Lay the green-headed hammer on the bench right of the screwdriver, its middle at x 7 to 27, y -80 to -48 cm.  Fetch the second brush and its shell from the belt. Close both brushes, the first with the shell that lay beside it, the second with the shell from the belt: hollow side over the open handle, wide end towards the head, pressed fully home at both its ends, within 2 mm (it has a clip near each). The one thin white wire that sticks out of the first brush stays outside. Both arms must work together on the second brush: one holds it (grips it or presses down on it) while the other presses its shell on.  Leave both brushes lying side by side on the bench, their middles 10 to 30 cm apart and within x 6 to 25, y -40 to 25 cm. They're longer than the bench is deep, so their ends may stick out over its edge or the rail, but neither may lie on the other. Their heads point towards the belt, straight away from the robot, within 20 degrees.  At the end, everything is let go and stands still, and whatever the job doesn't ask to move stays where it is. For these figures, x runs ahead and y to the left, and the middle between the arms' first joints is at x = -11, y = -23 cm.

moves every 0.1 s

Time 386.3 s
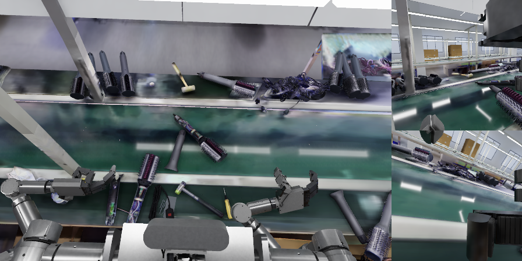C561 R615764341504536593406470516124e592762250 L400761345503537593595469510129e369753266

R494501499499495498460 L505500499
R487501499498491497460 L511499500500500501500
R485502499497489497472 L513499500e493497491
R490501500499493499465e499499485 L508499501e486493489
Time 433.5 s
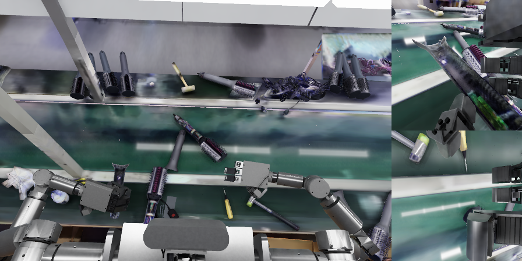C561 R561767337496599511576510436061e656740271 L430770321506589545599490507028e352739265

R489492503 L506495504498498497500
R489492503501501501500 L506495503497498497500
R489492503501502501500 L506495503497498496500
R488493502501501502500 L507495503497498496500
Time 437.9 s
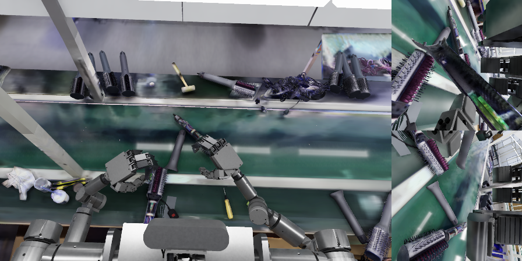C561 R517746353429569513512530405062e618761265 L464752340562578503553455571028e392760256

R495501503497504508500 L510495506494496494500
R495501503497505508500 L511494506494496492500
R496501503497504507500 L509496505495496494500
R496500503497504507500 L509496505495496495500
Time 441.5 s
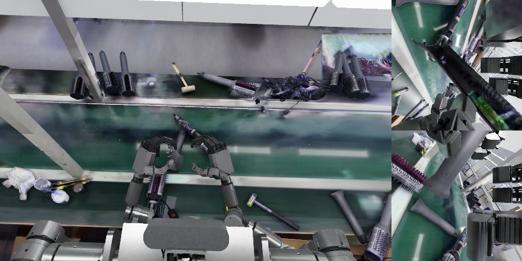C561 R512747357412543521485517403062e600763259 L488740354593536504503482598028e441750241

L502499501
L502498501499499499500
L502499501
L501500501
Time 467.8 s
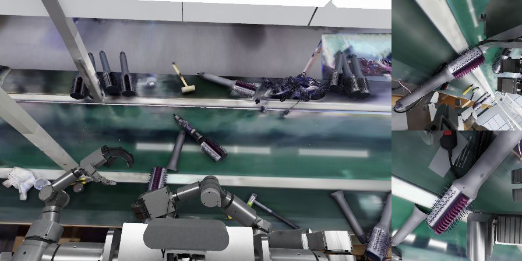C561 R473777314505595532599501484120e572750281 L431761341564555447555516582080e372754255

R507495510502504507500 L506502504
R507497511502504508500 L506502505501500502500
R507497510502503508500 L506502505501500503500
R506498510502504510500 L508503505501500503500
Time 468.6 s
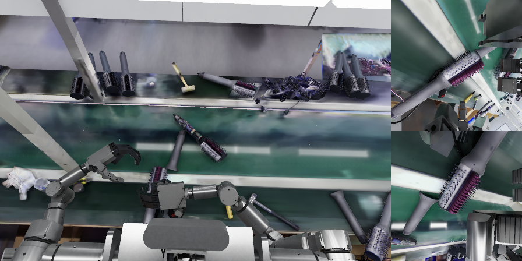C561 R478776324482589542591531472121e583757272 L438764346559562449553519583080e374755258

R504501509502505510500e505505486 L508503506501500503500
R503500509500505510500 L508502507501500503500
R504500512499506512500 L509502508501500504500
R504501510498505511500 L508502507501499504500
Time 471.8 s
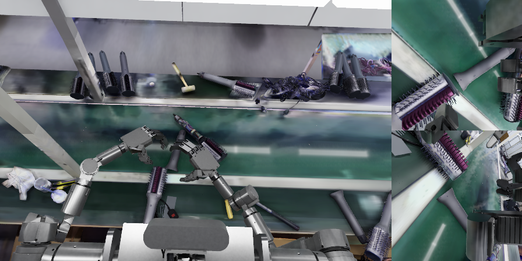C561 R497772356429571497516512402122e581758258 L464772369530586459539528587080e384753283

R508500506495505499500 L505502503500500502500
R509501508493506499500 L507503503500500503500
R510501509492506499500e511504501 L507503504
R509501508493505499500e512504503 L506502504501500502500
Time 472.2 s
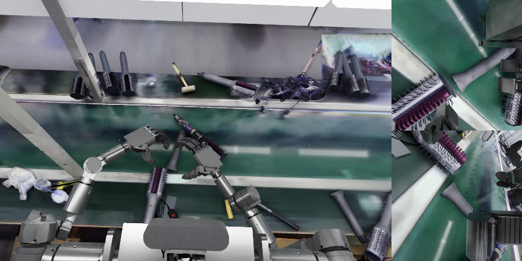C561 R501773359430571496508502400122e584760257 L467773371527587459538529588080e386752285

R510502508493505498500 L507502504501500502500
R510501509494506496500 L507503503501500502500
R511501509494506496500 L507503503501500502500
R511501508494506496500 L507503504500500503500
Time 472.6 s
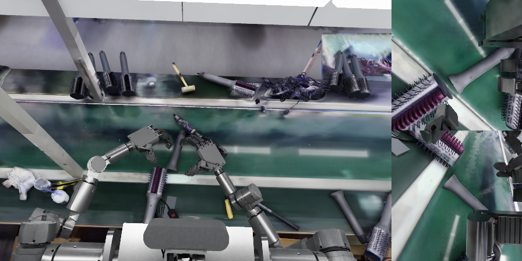C561 R506773363433574495499492400122e588761259 L470775372524588460537530588080e388752286

R507501505497504498500 L504501502
R506501505497504497500 L504501502e507502499
R509501507496505495500 L506503503501499501500e510503500
R511500508495505495500 L507503503501499502500
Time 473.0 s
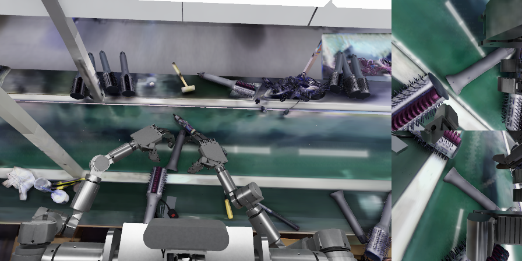C561 R509774365437578495492486401122e589761261 L472776373523589461536530588080e391752287

R511501509495506495500 L507503503501500503500
R507500506497504497500 L504502501
R507500505497503497500 L504502502
R509501507497505494500 L506503503500500501500
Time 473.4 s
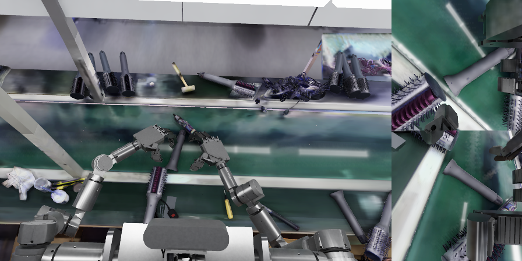C561 R513774368442581494484482403121e590761265 L474777374520590461535530589080e393752288

R511501508496506493500 L508502503500500502500
R510500508496506494500e498498511 L508502503501500503500
R510500508496505494500 L507503503
R511501508497505493500 L507504503501499502500
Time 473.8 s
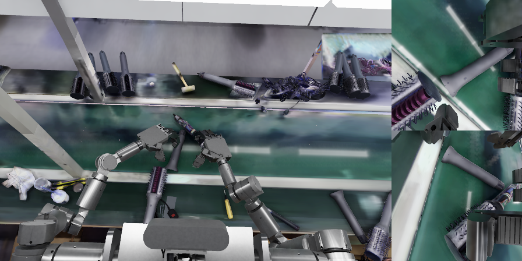C561 R518775372450587494474478406121e589760269 L477778375517591462534530589080e396752289

R511501508497506493500 L507503503
R510500507497505493500 L507503502500500502500
R510501507497505494500 L507503502500500503500
R511501508497506493500 L507503503
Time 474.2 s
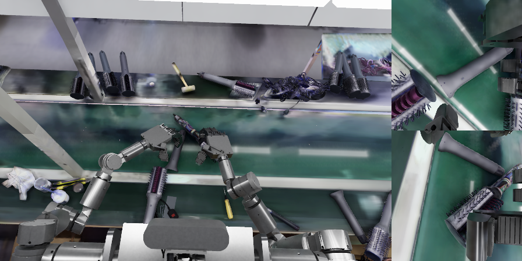C561 R523775375459591494464477409121e585758272 L480780376515592463533531589080e399752291

R511501508497505493500 L507503503501500502500
R510501507497505494500 L507503503
R510501508496505493500 L508502503501500502500
R510500508496505492500 L508503503501500503500
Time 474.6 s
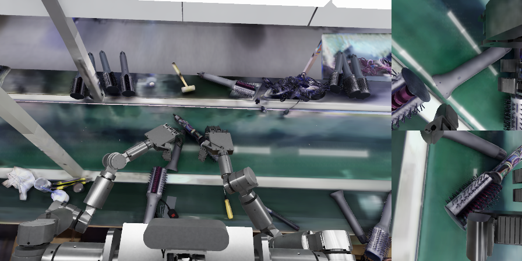C561 R528775378468594491455477414121e581755276 L483781377512593464532531590080e403751292

R510500508497506493500 L508503503
R510501507497506494500 L507503503500500502500
R506500504498503496500e503496512 L504501501e509501499
R505500504499502496500e506497514 L503501501e508501498
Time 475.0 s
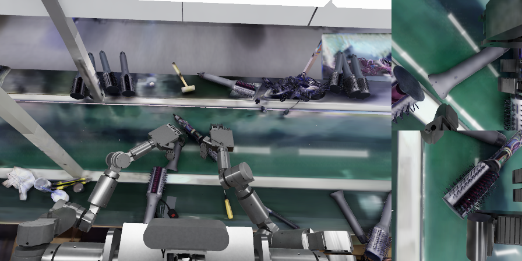C561 R531775380475596490447478418121e578752280 L486782378509593464531531590080e406751292

R508501505498503495500 L504503502500499501500
R507501505498503496500 L505502502
R506501505498503496500 L505501502501500501500
R506500504498503496500 L504501501
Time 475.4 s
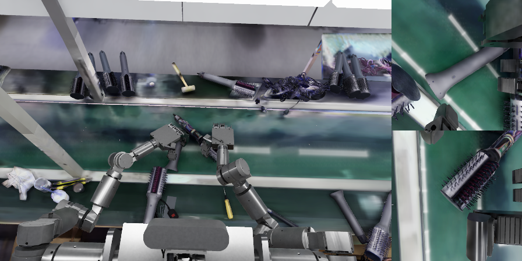C561 R534776382481597488442479421121e577750284 L488783379509593465530531590080e409751292

R505500504499503496500e503494514 L504502501500500501500
R504500503499502497500e505495514 L503501501
R505500504499502497500 L503500501500500501500
R504501503499502497500 L503501501
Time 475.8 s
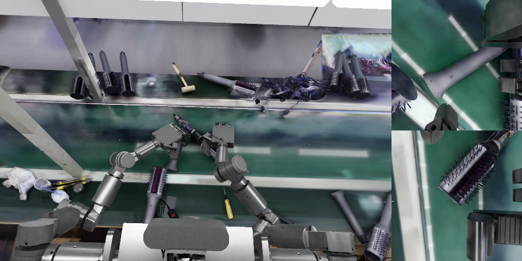C561 R536776384485598486439480423121e578748288 L489783379507593465529532590080e410751293

R504501502499502497500 L502502501501500501500
R503500502499502498500e503495510 L502501501
R503500502499501498500e505495512 L502501501
R504500502499501498500 L502501501
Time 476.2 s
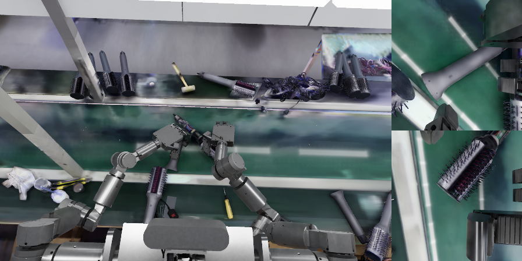C561 R537776385488598485436481425122e578746291 L490784380506594466529531590080e411750293

R503500502499501499500 L502500501500500501500
R502500502499501498500 L502501500
R502501501 L501501500
R502500501500501499500e504497508 L501500501
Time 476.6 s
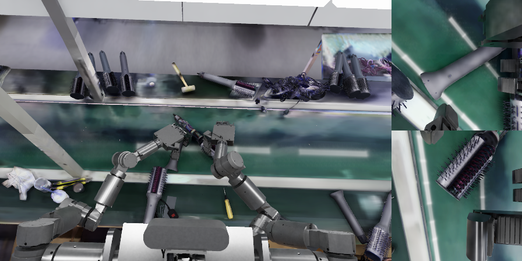C561 R538776385490598484435481426122e577745293 L490784380506594465529532590080e412750293

R502500501499501499500e505496510 L501500501
R502500502499501498500 L501501500
R502500502 L501501500500500501500
R503501501500501499500 L502500501
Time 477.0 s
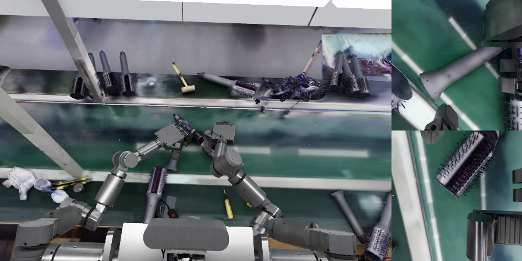C561 R539777386492598483434482427122e578744295 L491784380505594466529532590080e412750294

R502501501499501499500 L502500501
R502500501499501498500
R502500502e503495508 L501501500
R501500501500501499500e504495509
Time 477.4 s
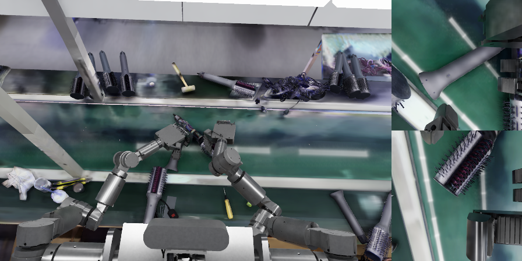C561 R540776387493598483432483429122e578743297 L491785380505594465529532590080e413750294

hold
hold
hold
hold
L502506503
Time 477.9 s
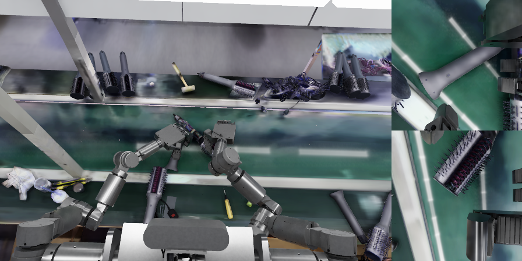C561 R540776387493598483432483429122e579742298 L491785381505594466529532590080e413750294

L504511505
L505512504500500500500
L505511504
L505511504500501500500
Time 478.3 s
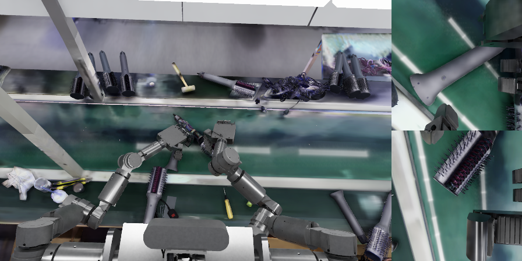C561 R540776387493598483432483429122e579742298 L493791382503594466529531590080e415748295

Re504498505 L505511504
Re505497506 L504510504
L503511503
L502513502
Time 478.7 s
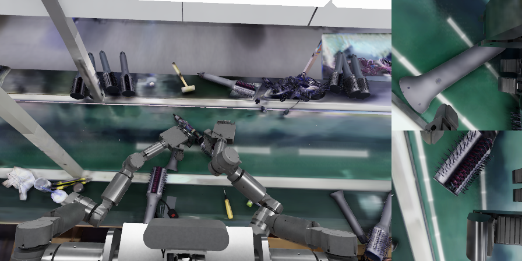C561 R540776387493598483432483429122e580742299 L495796384503594467530531590081e417747297

L503513501
L499512502
L495511503499499499500
L496507502
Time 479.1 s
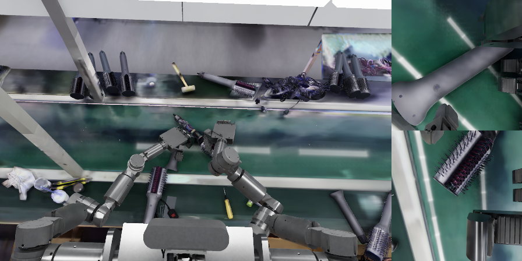C561 R540776387493598483432483429122e580741299 L494800385504594466529531590081e419747296

L494502503500498500500
L489500505500497500500
L487500506500497500500
Re503497505 L491500504
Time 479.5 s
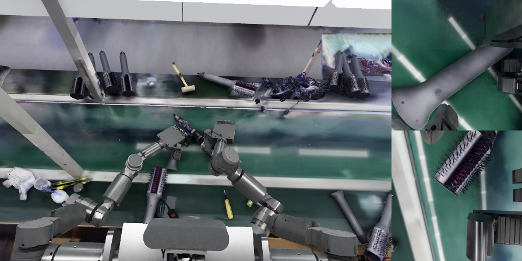C561 R540776387493598483432483429122e580741300 L491800387506594466527531591081e418747296

Re504497505 L490500504500497500500
L488500505500496500500
L486501506500497501500
L490501504
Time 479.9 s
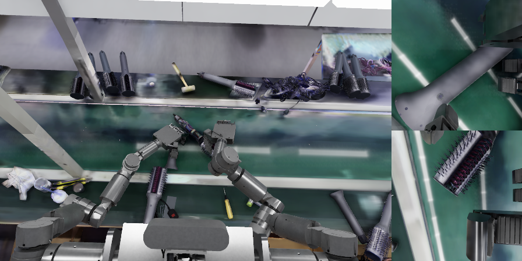C561 R540776387493598483432483429122e581741300 L486800389507594466523532592082e416748296

R497506501 L493500502500498500500e501503496
R495511502 L493500502e502504495
R493512501 L493501501500498500500
R493511501 L494501501
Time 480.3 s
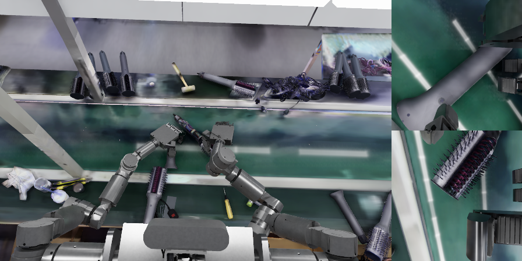C561 R538781387493598483431483429122e579740300 L483800390508594466520531593082e416749295

R493511501 L493501502500498501500
R493512501 L492500502
R493511502 L492501502501498501500
R496511501e500495505 L492501502
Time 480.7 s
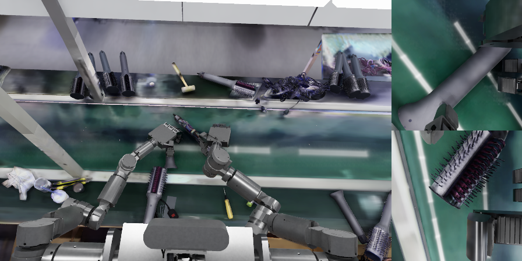C561 R535786388493598483432483429122e577739300 L481800391509594467517531593082e414750294

R498512501e502497505 L489501501500497500500
R500514501 L488500501500497500500
R499513500 L489500501500497500500
R500509500 L492501501
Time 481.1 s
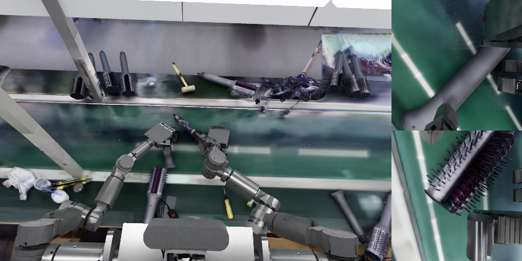C561 R535791388493598483431483429122e577738301 L476800391511594467514531594082e412751293

R500508500 L491501501500498501500
R500512500 L489500500500497500500
R500514500 L486501500501497501500
R500512501 L488501500500497501500
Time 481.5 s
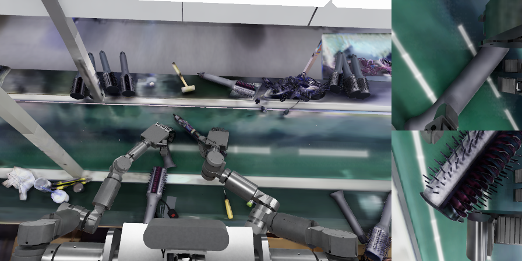C561 R535796388493598483431483429122e576738301 L472800391512594468509531595082e410752291

R500506501e502497505 L487501499500497500500
Re504498505 L487501498500497500500
L486502497500496500500
L490501498
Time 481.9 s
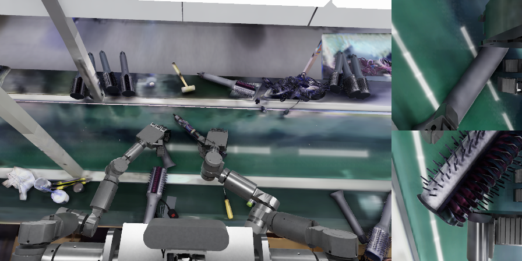C561 R534797388493598483432483429122e576737302 L467800391514594469505531595082e409754288

L489501497500498501500
L486501497500497501500
L486501496500496501500
L491501497e505504491
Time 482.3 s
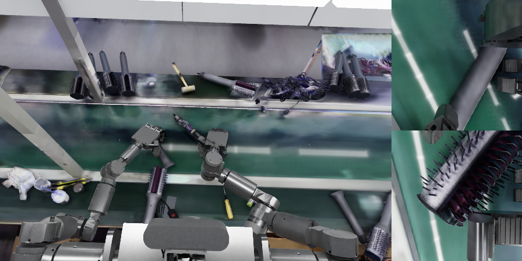C561 R534797388493598483432483429122e576737302 L461800390514594470500531595082e408756284

L490502496500498500500
L489500494499497499500
L487501494499496500500
L491501496
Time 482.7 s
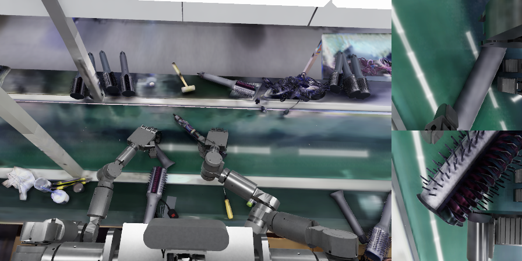C561 R534797388493598483432483429122e576737302 L457800388516594469496531595082e409757280

L491501495500498501500
L489500493500497500500
L488500492500497500500
L492501495
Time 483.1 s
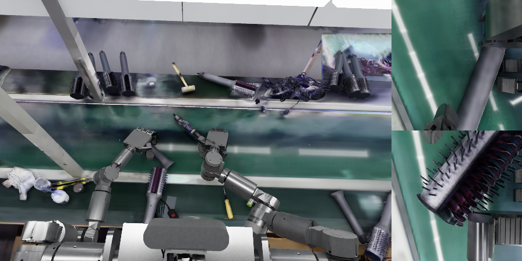C561 R534797388493598483432483429122e576737302 L453800386517594470493531595082e409759276

L491502494500498500500
L489500493500497500500
L488500492500496501500e506503487
L492501494
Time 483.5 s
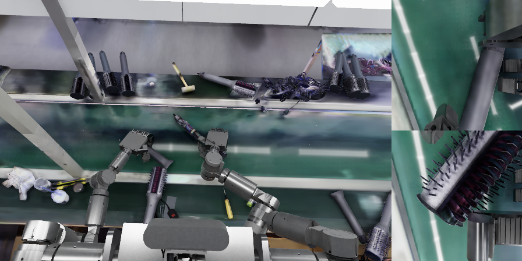C561 R534797388493598483432483429122e576737302 L448800383518594471488531594082e409760272

L495497496
L496490497500499500500
L496490497
L497492498
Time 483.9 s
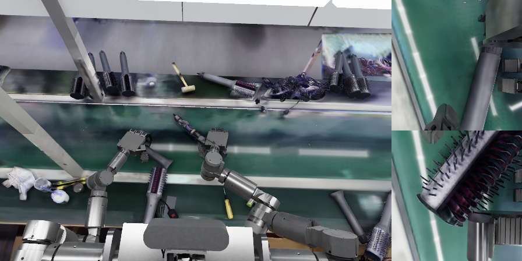C561 R534797388493598483432483429122e576737302 L446797382518594471487531594081e411760270

L499492500501502501500e502500500
L500492501502504501500e496500502
L502492501502504501500
L501493501502504502500
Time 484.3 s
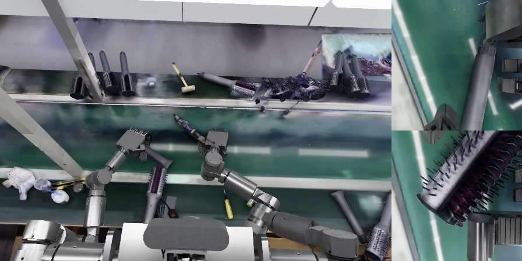C561 R534797388493598483432483429122e576737302 L446794382515595472491529595081e409760271

L500494501502504501500
L500494501502503501500
L501497502505508503500
L503500502507514506500
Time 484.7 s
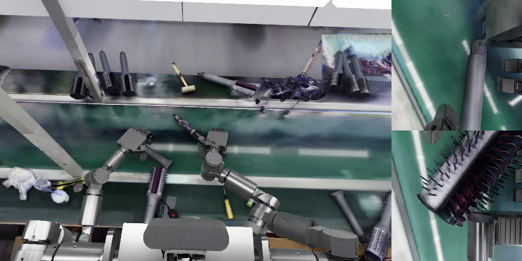C561 R534797388493598483432483429122e576737302 L447792382508597477501523597082e402759273

L501501503508516506500
L503500503508516505500
L501500502504508502500
L501499502503507502500
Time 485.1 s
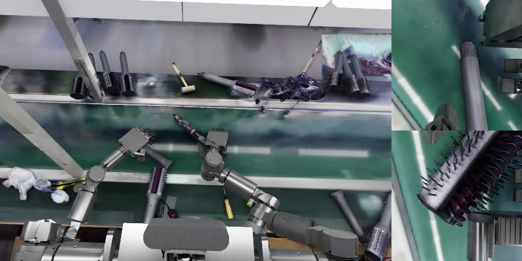C561 R534797388493598483432483429122e576737302 L447792384497599487518514598082e390756277

L501500503505511504500
L502500502505510503500
L503500501504509502500
L503500501504509502500
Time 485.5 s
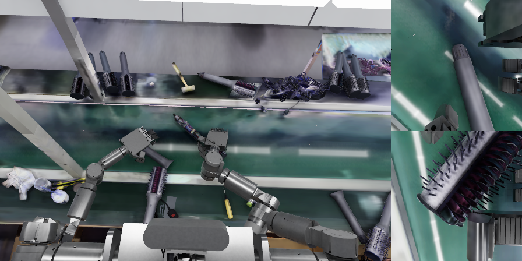C561 R534797388493598483432483429122e576737302 L448793384490599495532507595082e389755280

L502499502504509503500
L502500501503507503500
L502500501504507502500
L501500502505508503500
